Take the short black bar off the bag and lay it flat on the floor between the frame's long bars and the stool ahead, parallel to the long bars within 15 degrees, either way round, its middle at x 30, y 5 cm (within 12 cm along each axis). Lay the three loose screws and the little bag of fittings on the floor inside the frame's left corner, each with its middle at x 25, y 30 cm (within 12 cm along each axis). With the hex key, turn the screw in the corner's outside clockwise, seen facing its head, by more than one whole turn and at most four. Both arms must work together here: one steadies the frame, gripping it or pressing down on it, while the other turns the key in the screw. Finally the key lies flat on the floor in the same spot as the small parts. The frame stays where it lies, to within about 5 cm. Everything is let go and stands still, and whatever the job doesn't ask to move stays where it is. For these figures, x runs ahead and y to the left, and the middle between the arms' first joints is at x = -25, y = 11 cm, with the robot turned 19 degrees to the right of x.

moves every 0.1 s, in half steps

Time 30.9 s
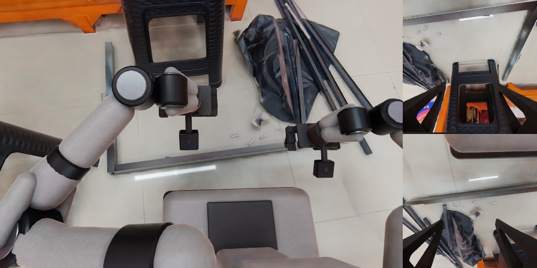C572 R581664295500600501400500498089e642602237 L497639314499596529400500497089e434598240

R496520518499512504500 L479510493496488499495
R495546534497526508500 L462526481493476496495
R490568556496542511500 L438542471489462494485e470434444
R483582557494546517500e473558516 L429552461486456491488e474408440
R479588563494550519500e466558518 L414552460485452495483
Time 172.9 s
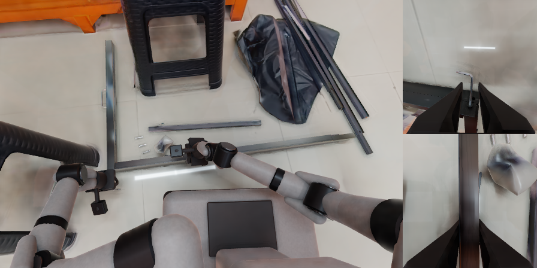C572 R494725297456589495487499599028e582644254 L427725273518598501403518487028e434618220

L501500498500498500472
L499500497499498502486
hold
hold
hold
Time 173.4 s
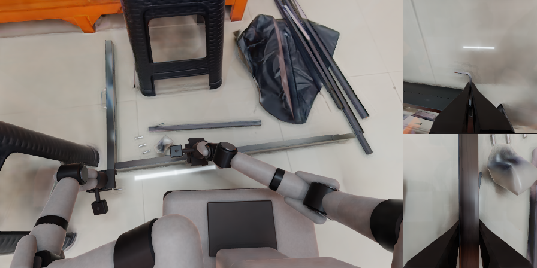C572 R494725297456589494487500599028e582644254 L427725273517599501402517486003e434618220

L501500503497500508498
L500502506497500516498
L498500506496500530498
L494500504497502541498
L495500503495502545498
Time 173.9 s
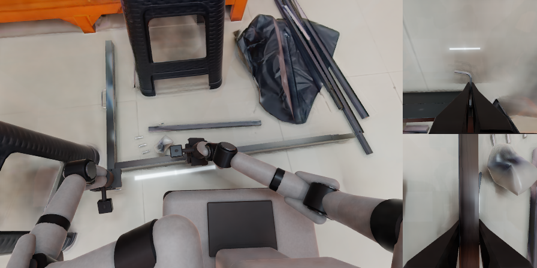C572 R494725297456589494487500599028e582644254 L426725273497600497401496487003e433616219

L494498504496500543498
L494498504496500543498e504504506
L494498506495502545498e508510509
L494496506495502545498
L496496507495500545498
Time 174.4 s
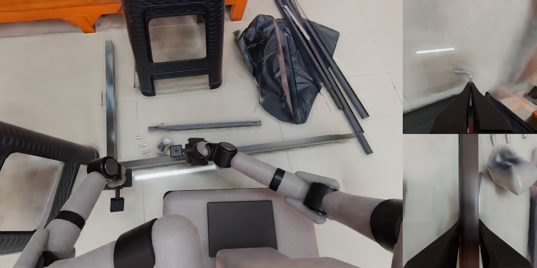C572 R494725297456589494487500599028e582644254 L425724273454589492412454490003e435620220

L496496507497500546498
L496498507497500546498
L497496508495500545498
L497496508495500545498
L496496507495500545498
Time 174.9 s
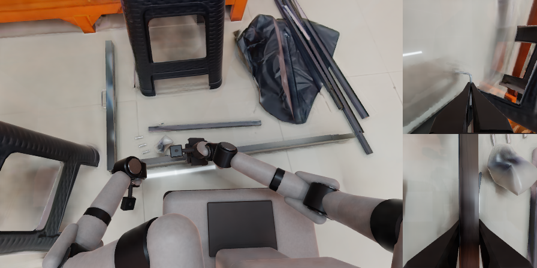C572 R494725297456589494487500599028e582644254 L424724273426566488434425494003e441630221

L496496507497500546498
L497498508497500539498
L497498508497500533498e512460595
L498494512501500515498
L495492515
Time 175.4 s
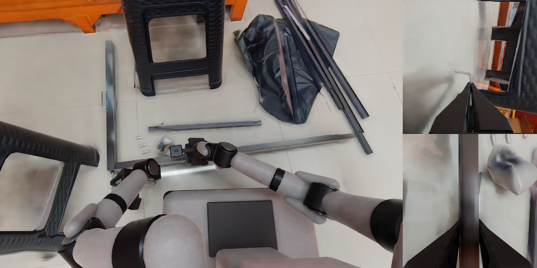C572 R494725297456589494487500599028e582644254 L424723273409540487460408497003e447630234

L499498508
L498500506
L498498506
L497498508
L500500506
L500500506
L498498506501500498527
L498498506501500498527
L498496506502498501520
hold
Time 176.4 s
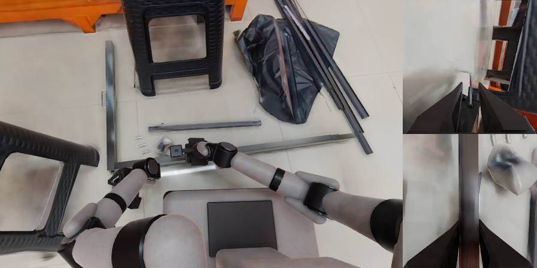C572 R494725297456589494487500599028e582644254 L424723273410541487459409497028e447629234

hold
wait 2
L501500496501500490500
L503500492503500478500
L499500491505500461500
L494500492507498449500
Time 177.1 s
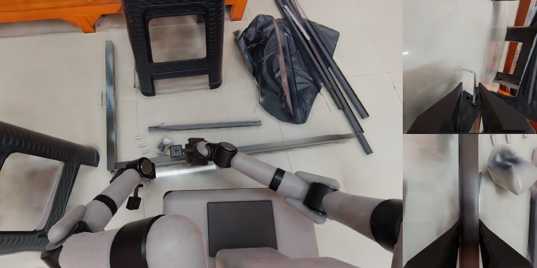C572 R494725297456589494487500599028e582644254 L426724273421560488440420493028e442623232

L493498496507500443500
L490496499508500446500
L491496495506500445500
L496500492507500443500
L496500494506500445500
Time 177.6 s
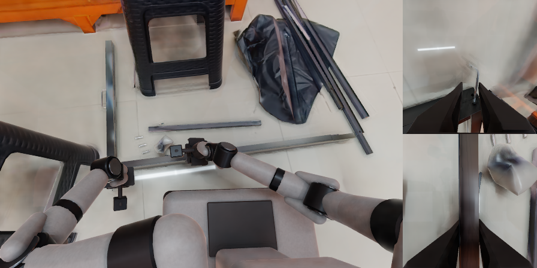C572 R494725297456589494487500599028e582644254 L427724275465593495408464487028e434609228

L494502492505500447500
L494506481503500446500
L498508480504500444500
L498508482503500453500
L499508483501500460500
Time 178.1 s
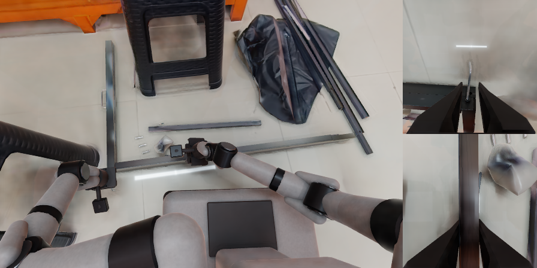C572 R494725297456589494487500599028e582644254 L425723274510599502402510486028e433608227

L513510486499502477500
L508510488498502493500
L505508491
L499508489
L501506490
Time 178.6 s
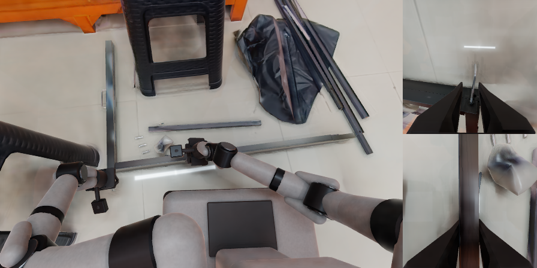C572 R494725297456589494487500599028e582644254 L427724274518598502403518486028e433611227

L499504491
L501504492
L500504494
L499502496
hold
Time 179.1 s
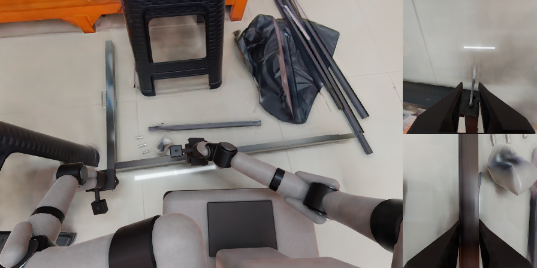C572 R494725297456589494487500599028e582644254 L427724273517598501402517487028e433611227

hold
L501502498
L501504498
L501504498500500500472
L502502501500500500472
L501500503500500500486
hold
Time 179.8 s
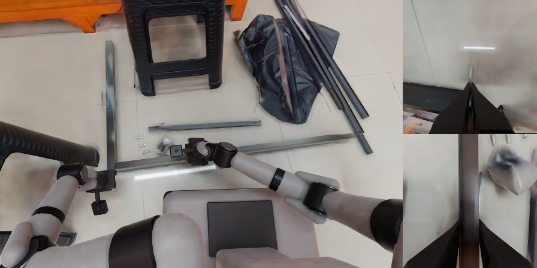C572 R494725297456589494487500599028e582644254 L427725273517599501402517487002e433611227

hold
hold
L500500506499500508498
L497500508499500516498
L495500509495500532498
L494498506496500543498
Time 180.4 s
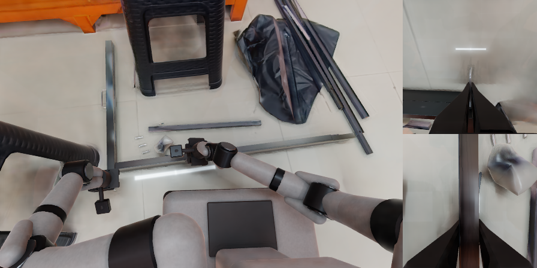C572 R494725297456589494487500599028e582644254 L426725273501600497401501487002e433610227

L492496506497500546498
L494496506498500544498
L496494507496500543498
L495494509496500543498
L497492509496500543498
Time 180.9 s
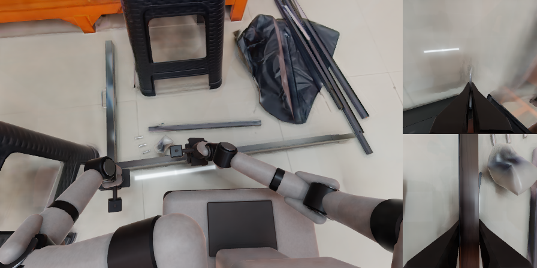C572 R494725297456589494487500599028e582644254 L425725273462592492409461489002e434610228

L497492509498500544498
L497492509498500544498
L499494510498500544498
L499492510496500543498
L497492509496500543498
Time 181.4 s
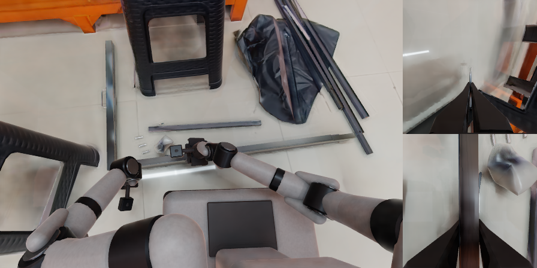C572 R494725297456589494487500599028e582644254 L424724272429569488431428493002e439619230

L499492510498500544498
L499492510497500546498
L499494508497500539498
L502496507498500531498
L502496507501500517498
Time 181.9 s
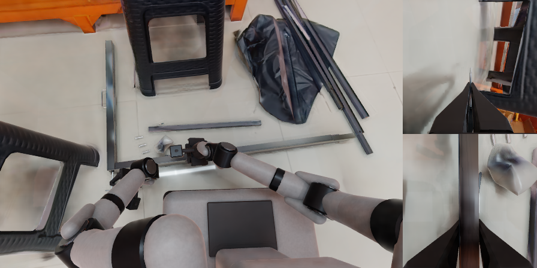C572 R494725297456589494487500599028e582644254 L423723272410542486458409498002e446629234

L502498507
L499496510
L499496510
L499494510
L499494510
L497496508
L497494509
L497494508
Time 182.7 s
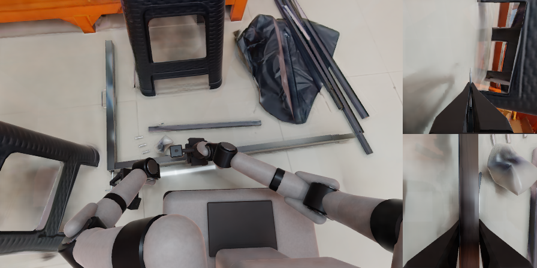C572 R494725297456589494487500599028e582644254 L423723272409540486460408498002e447630234

L498496506
L501498504
L501498504
L499498504
L499498504
L499498504
L499498504502500501527
L501498503502500501527
L500500500500500500520
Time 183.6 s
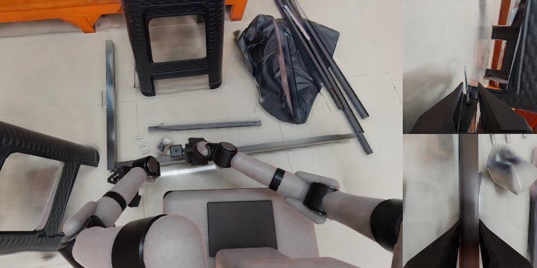C572 R494725297456589494487499599028e582644254 L423722275409540488460408495025e447629235

L500508487
L501508485
L499504489
L501504490
L504506489500500487500
L504506487501500477500
